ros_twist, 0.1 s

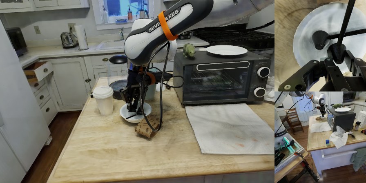R 782 140 53, 10 20 -98, -2 98 20, 28. Camera 298 471 424, 71 -53 -46, -63 -78 -7

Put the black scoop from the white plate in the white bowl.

twist: {linear: {x: 0.000, y: 0.000, z: 0.000}, angular: {x: 0.00, y: 0.00, z: 0.00}}
gripper: {position: 0.000}
